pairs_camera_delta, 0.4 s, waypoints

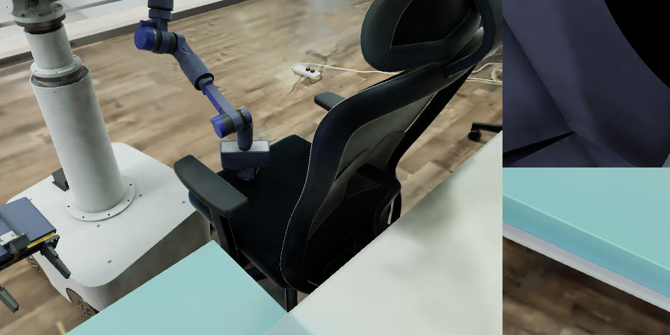R -333 186 618, 73 66 -17, -48 31 -82, 82. L -22 19 1314, -1 56 83, 100 -2 3, 82. Camera 1353, 0 -77 -64

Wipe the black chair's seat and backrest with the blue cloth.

R: position x=+0 y=+0 z=+2 rotation rx=+0.1 ry=+0.0 rz=+0.0 | L: position x=+1 y=-3 z=+5 rotation rx=-1.5 ry=+0.0 rz=+0.0 grip=-1
